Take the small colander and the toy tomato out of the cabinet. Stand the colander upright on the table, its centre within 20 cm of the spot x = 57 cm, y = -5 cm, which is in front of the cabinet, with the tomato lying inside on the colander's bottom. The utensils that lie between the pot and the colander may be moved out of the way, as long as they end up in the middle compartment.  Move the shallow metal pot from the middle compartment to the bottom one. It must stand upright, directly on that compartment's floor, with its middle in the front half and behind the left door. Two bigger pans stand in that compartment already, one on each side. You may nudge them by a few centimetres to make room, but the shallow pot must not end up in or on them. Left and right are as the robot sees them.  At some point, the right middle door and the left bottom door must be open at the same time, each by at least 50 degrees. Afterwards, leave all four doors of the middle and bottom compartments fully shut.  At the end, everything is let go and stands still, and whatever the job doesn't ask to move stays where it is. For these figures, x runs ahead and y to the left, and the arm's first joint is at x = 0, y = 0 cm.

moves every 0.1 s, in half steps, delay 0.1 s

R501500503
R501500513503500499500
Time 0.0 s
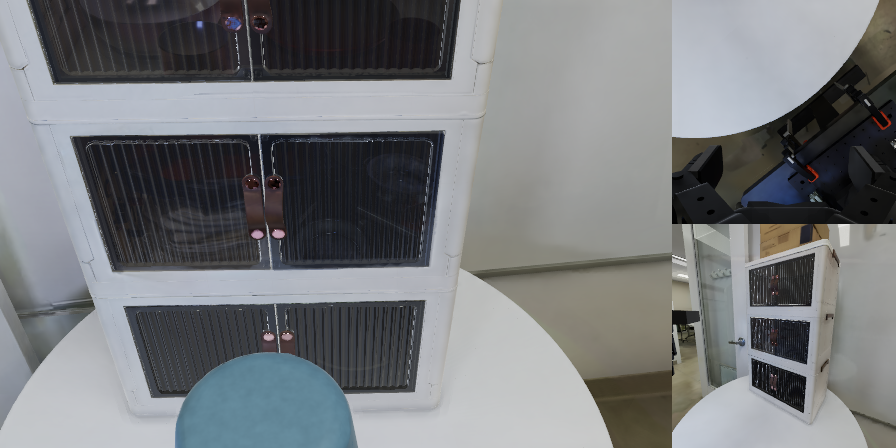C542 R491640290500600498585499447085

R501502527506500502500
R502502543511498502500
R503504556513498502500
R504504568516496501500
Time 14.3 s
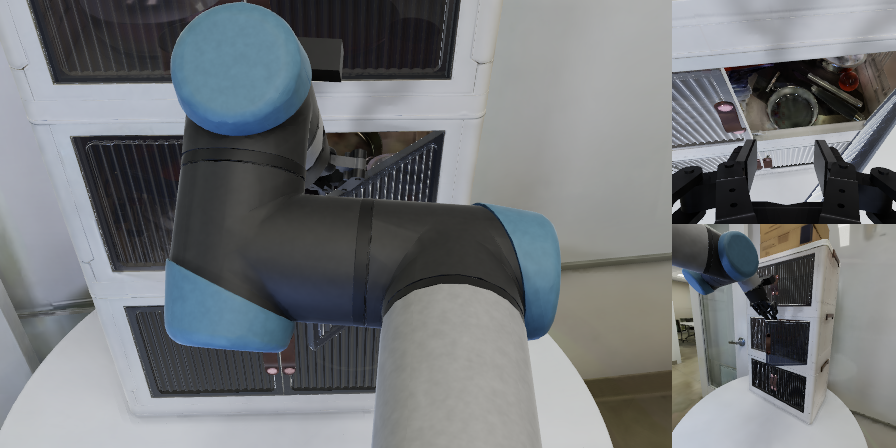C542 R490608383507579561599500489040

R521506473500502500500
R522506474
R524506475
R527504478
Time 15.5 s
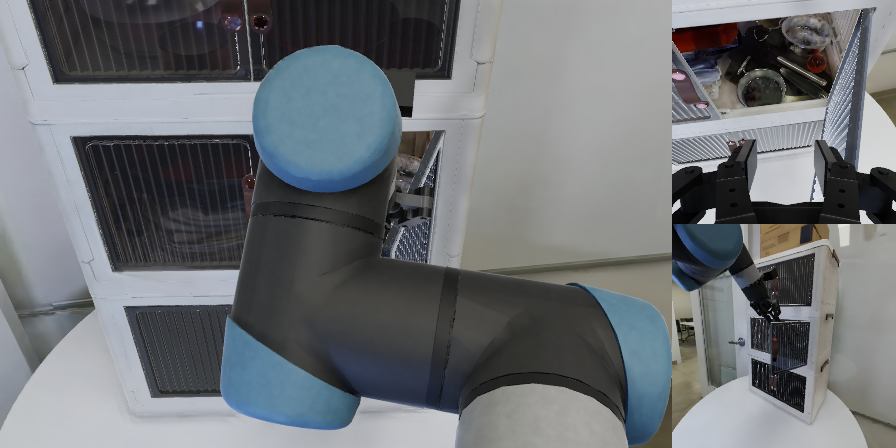C542 R503608372507579561599500487040

R532506488
R534506489
R533506486
R533506486
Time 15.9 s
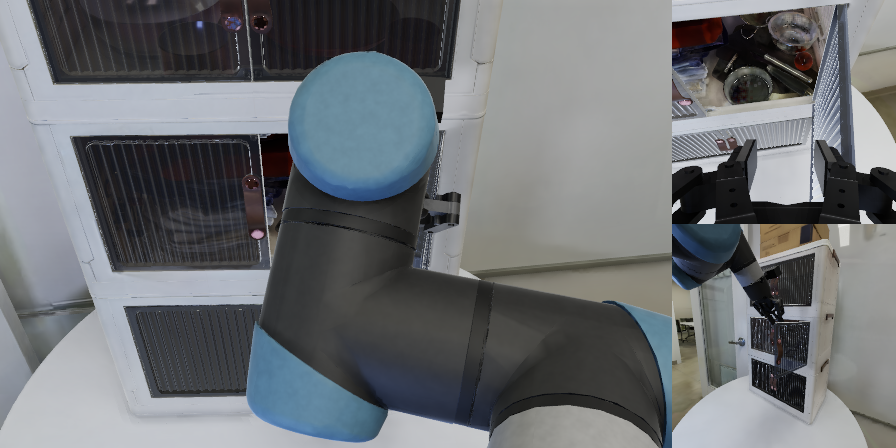C542 R508608370508579561599500487040

R533506486499502502500
R532506488
R532506493
R532506495
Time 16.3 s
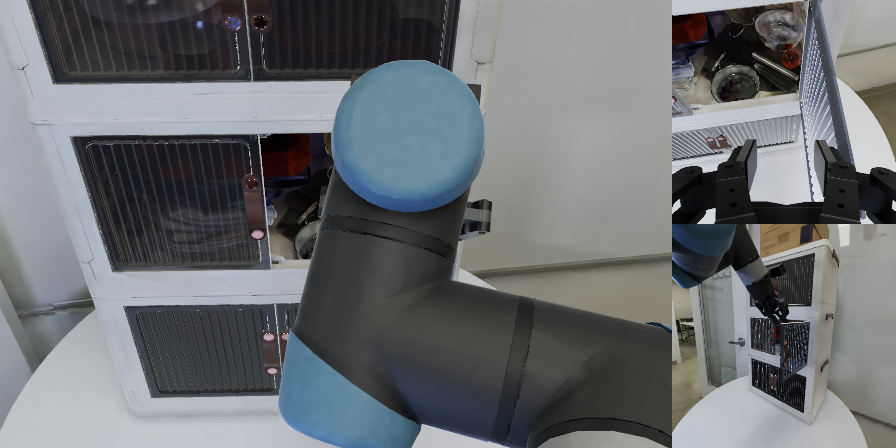C542 R514608368509579561599500486040

R536508498
R536506498498502499500
R536506498
R534506499
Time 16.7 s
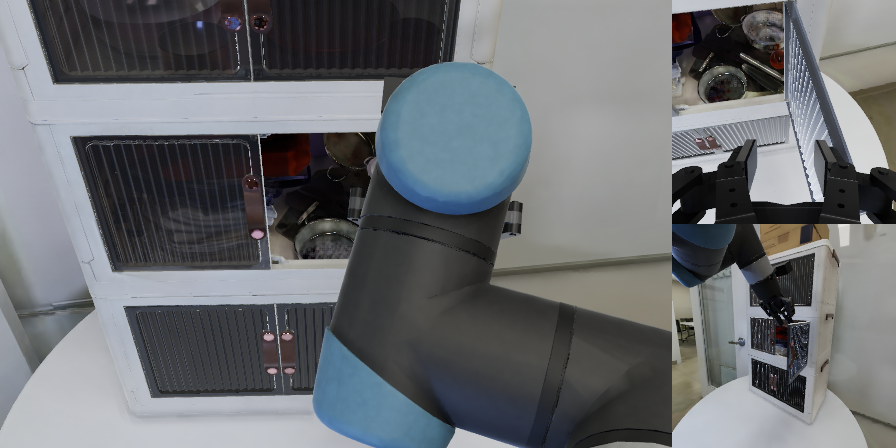C542 R520608367509579561599500485040

R536508500
R530506501
R529506503499502502500
R532504507
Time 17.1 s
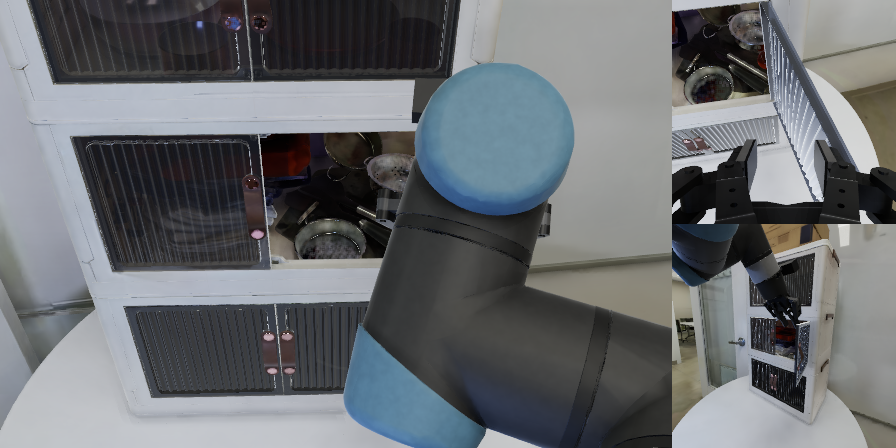C542 R525608367510579561599500485040

R535504509
R535504509
R530504509
R505478506500502500500
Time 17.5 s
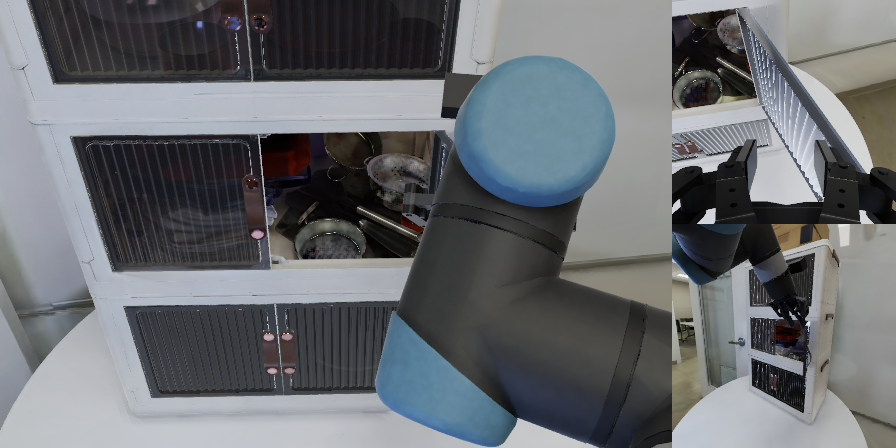C542 R531608368510579560599500484040

R482452505500504500500
R469454506500508500489
R472474505500510500489
R472492505502510501489
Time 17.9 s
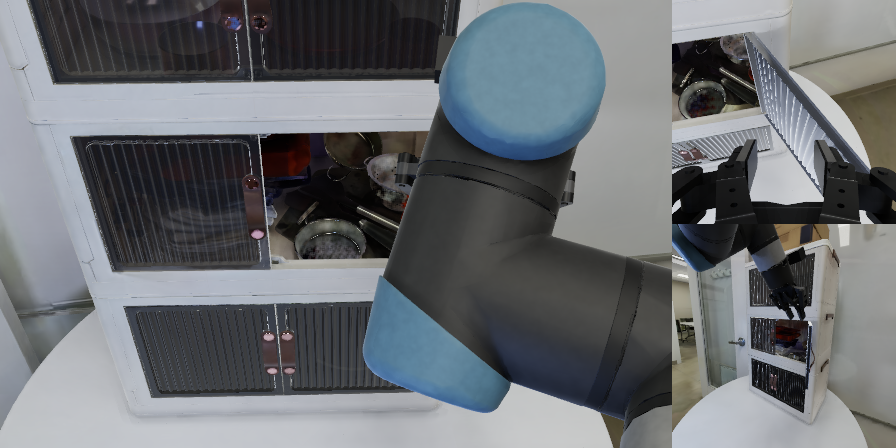C542 R528601369512579560598500481035

R475494505502510501500
R476494503503508499500
R479494503501508498500
R481496504500506500500
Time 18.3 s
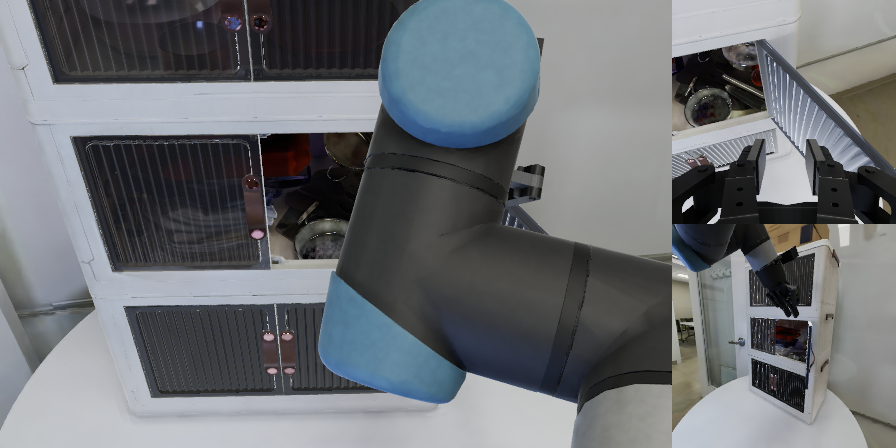C542 R523599370516578561597500475029

R483496503500506500500
R485498504500506500500
R488498504500506500500
R488500504
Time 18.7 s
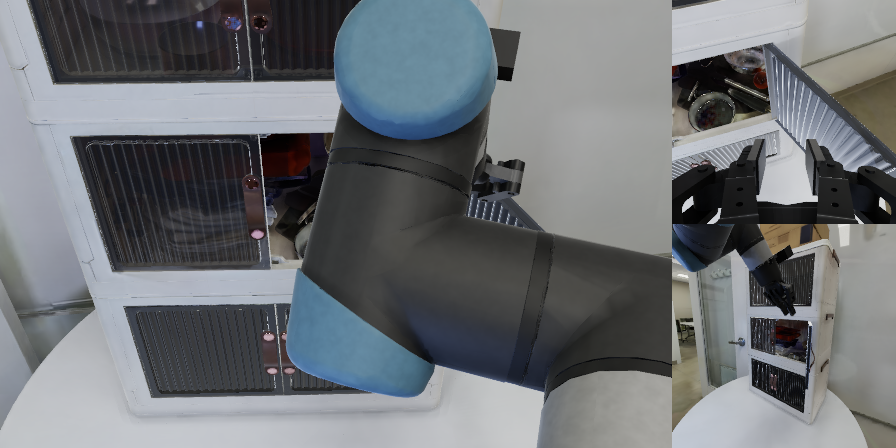C542 R520598370518578560596500471029

R489500502500504500495
R491502503500504500495
R492502504
R492502504500504500500
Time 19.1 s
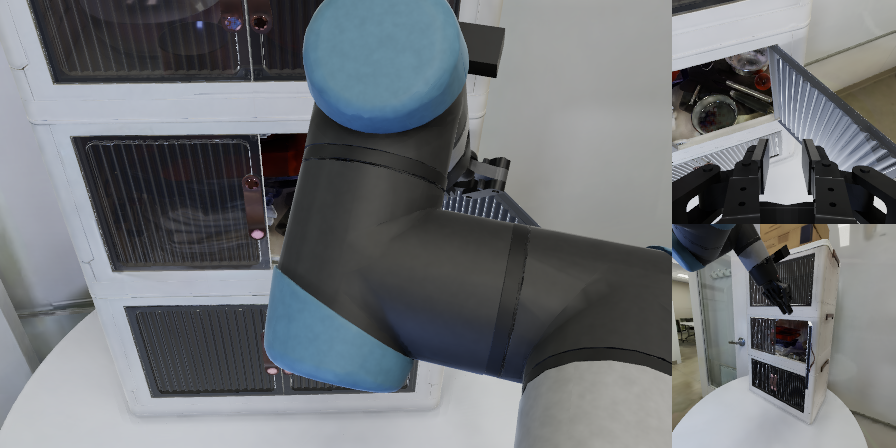C542 R518597370520577560595500468024

R493502503
R493502503
R495502504500502500500
R495502504
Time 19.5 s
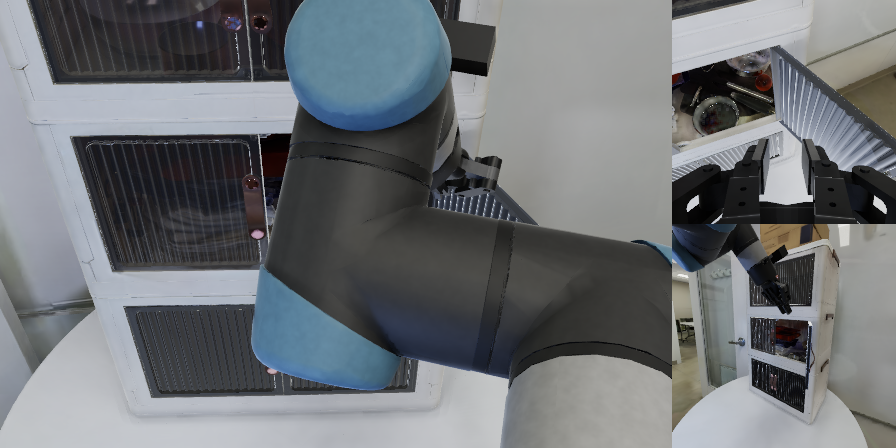C542 R517597370521577560594500467024

R496502502
R496504502497502501500
R495504504
R495502504500504500500
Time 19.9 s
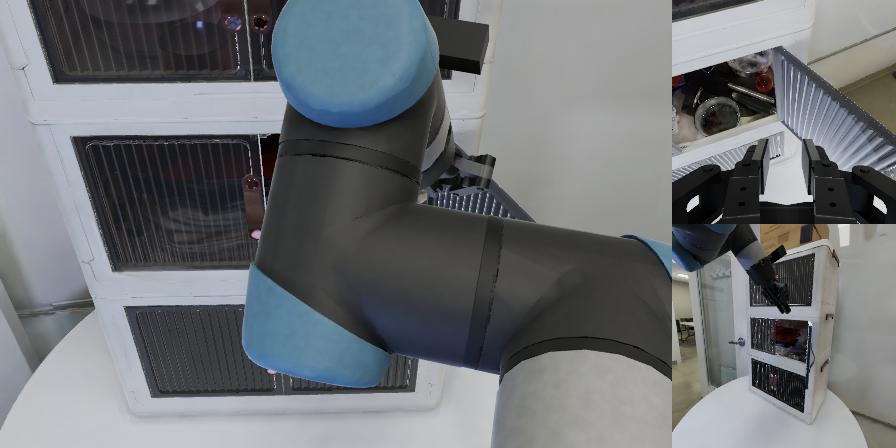C542 R516597371522577560594500466024

R495502504
R496504502
R496504502
R496504502498502499500
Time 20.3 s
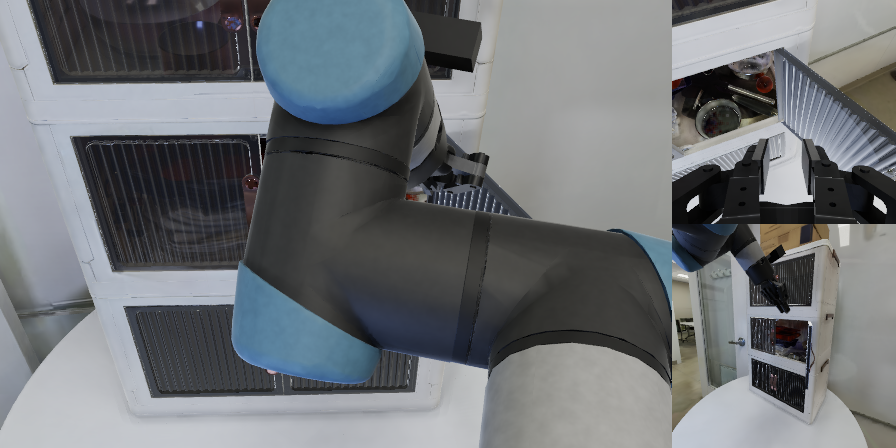C542 R515596371523577560593500464024

R494504501
R496504502
R499504502
R501504503
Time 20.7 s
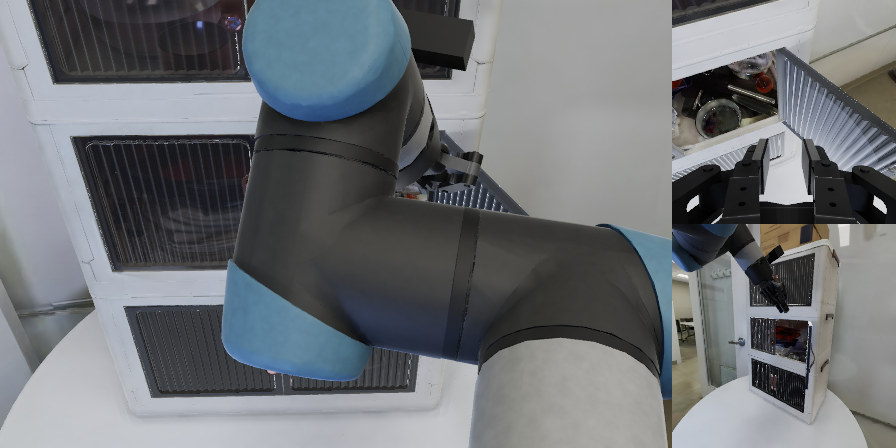C542 R514596371524577559593499463024

R502506501
R502506501
R500504500
R500504500
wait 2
R502508508
R501524527504500498500
R499548555506498495500
R496572577508496491500
R490594593511494488500
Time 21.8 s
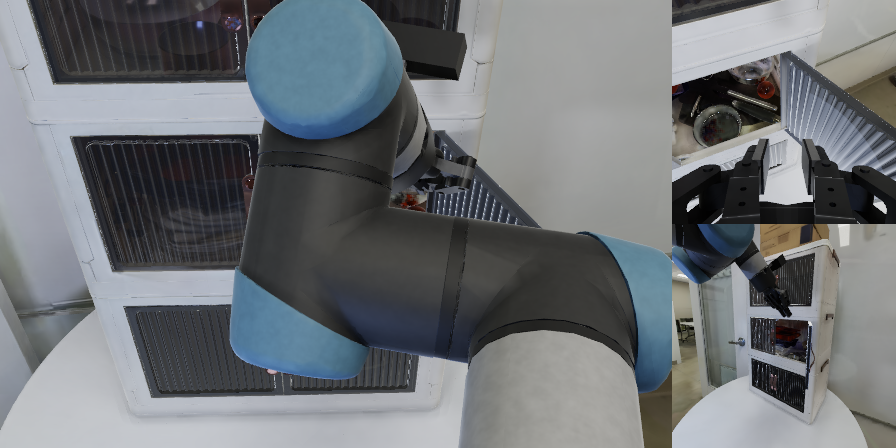C542 R514602377525575561593498464024

R485612596513492487500
R480622593515492486500
R475628582513492487500
R472626570513494487500
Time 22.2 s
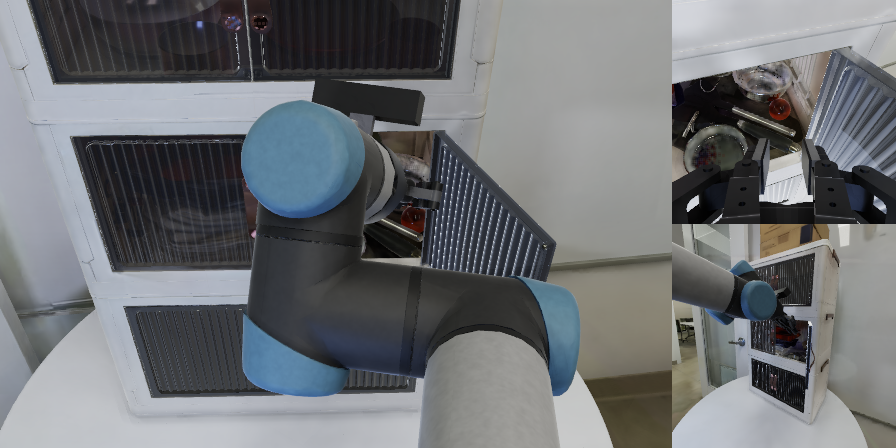C542 R512622395528567569594494468024

R470618555512494489500
R471602539510496490500
R476580525507496493500
R484552513505498496500
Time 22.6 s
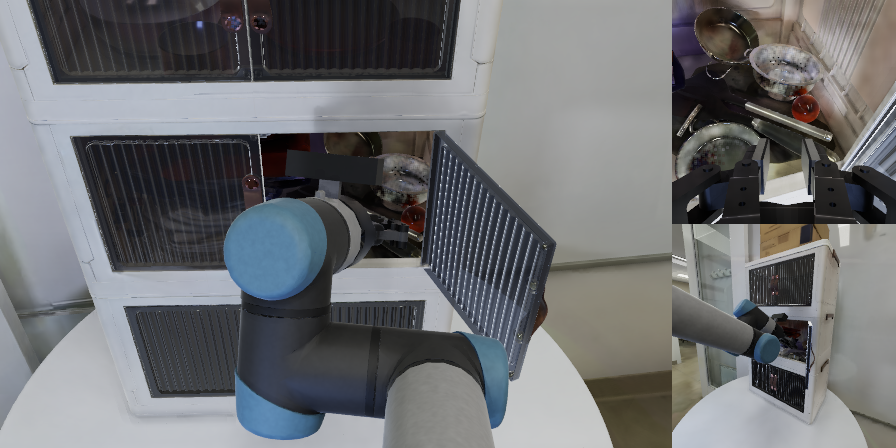C542 R507642404530560575595490470024

R492524504
R497508501
hold
hold
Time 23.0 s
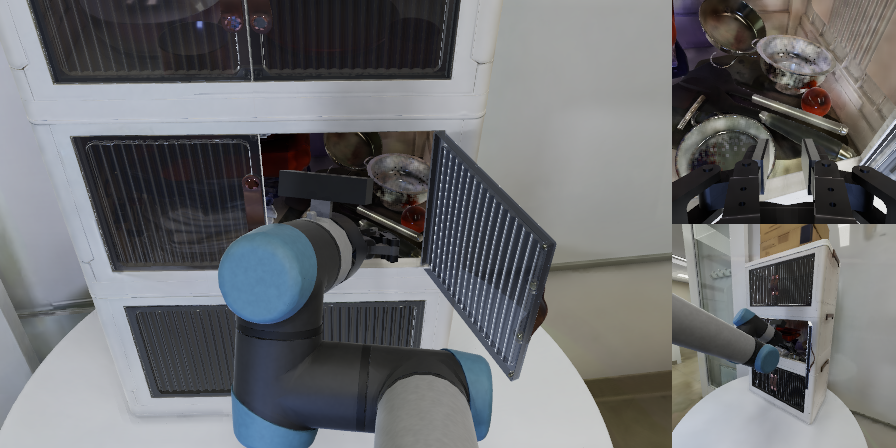C542 R506646405530558576595489471024

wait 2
R500500507501498496500
R502498526499492487500
R505494549500484476500
R508490573499476466500
R509490586498472457500
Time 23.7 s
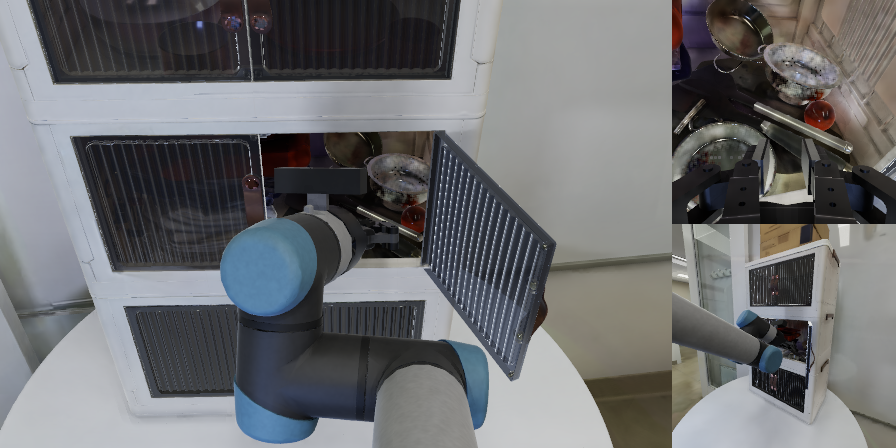C542 R506646411531555577595480477024

R510490592498472453500
R511494587498474453500
R510496577499478458500
R507498561499482466500
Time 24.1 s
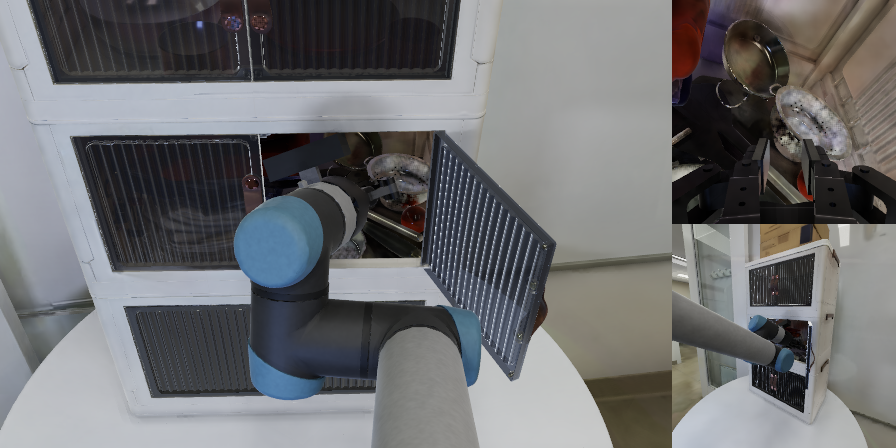C542 R508645427532548582588453494024

R505498539500488478500
R502498518501494488500
R501496506
R502494501
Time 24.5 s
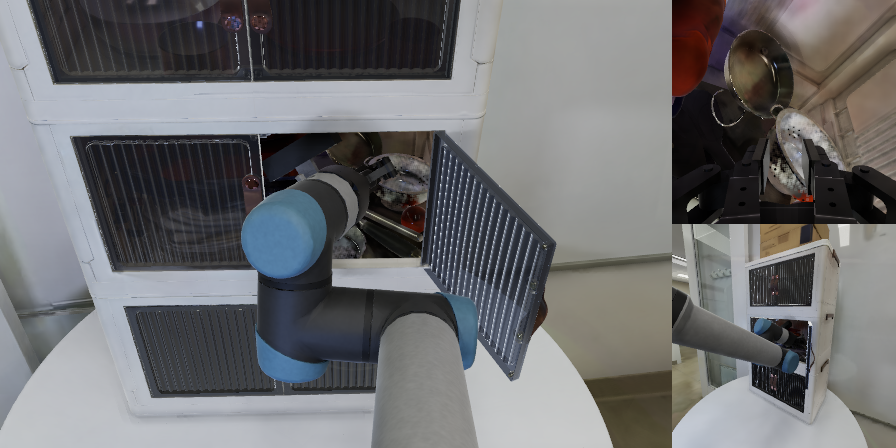C542 R508646433532544584581442500024

R501496503
R501496503
R502496501
hold
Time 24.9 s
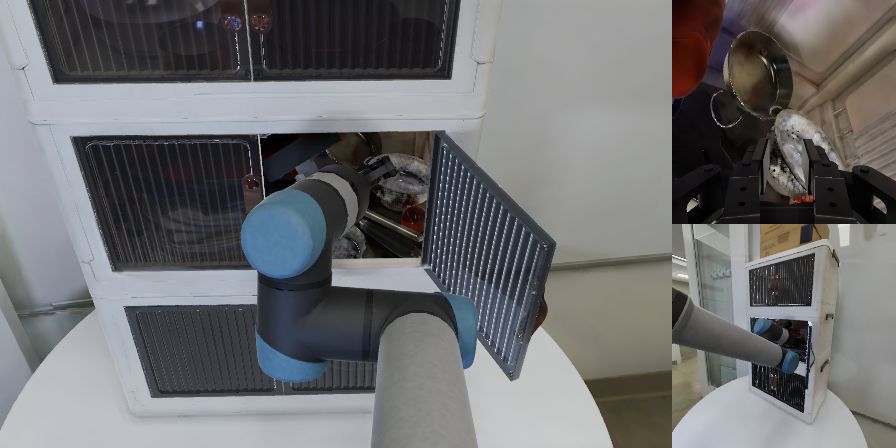C542 R508646433532544584581441500024

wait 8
R502502508497500501500
R503506514493500500500
R502510518491500499500
R503514517491498499500
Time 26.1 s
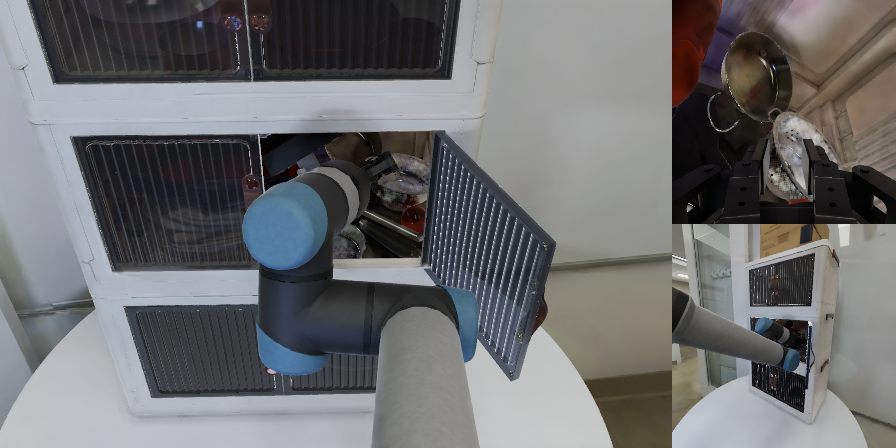C542 R509645435532545583581441501024

R504516515493498500500
R503518514493498500500
R501518513494500498500
R502518511494500498500
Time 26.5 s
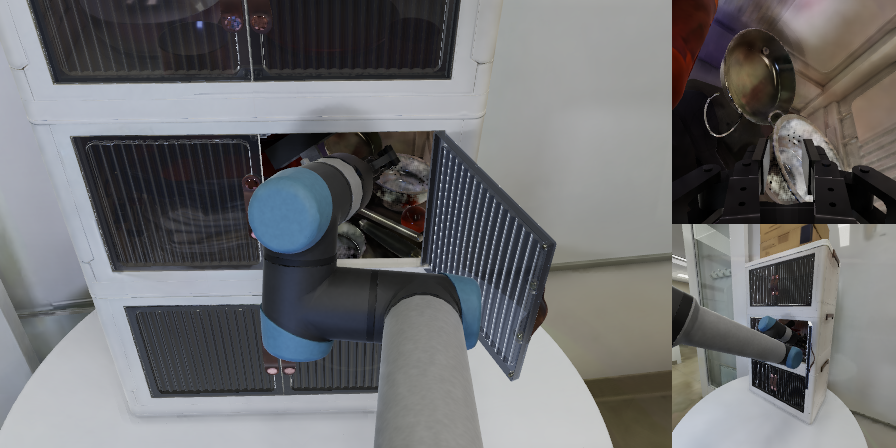C542 R509646437531549582581441504024

R500516510494500498500
R500516510
R500516510496500499500
R500516507496500499500
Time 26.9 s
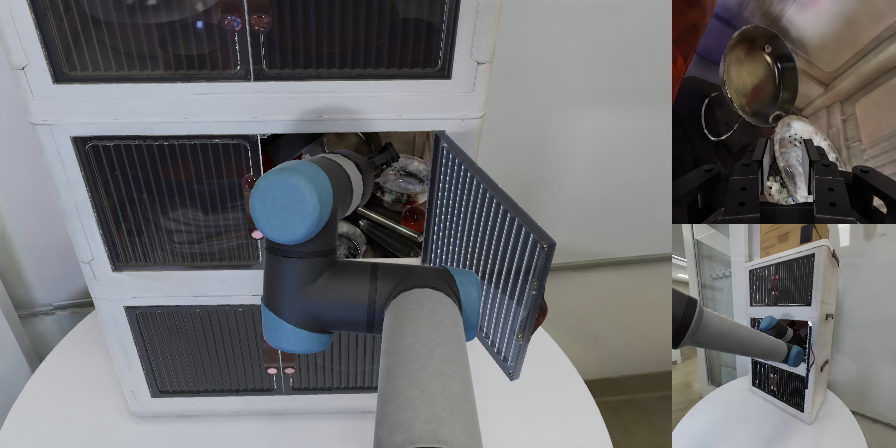C542 R510648439532550580580440506024

R500514507
R500514507496498499500
R500514507
R499514504494500501500
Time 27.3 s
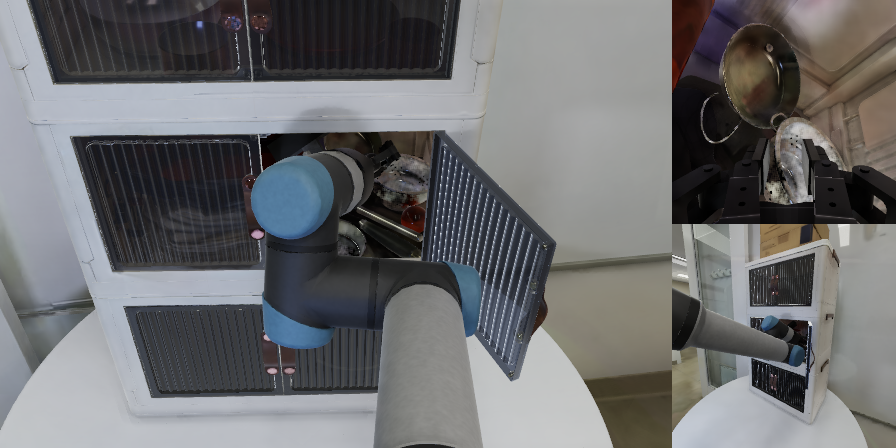C542 R510648440531552580580440507024

R499514504
R501514506
R500514507496500499500
R498514506
